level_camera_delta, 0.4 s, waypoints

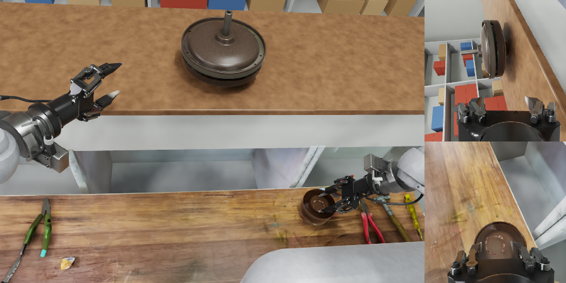R 411 911 452, -47 88 9, 18 0 98, 50. L -149 550 540, 55 19 81, -18 98 -10, 76. Camera 996, 8 81 58, 100 -10 0

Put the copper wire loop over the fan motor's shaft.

R498512500500500500499 L500500500500500500499
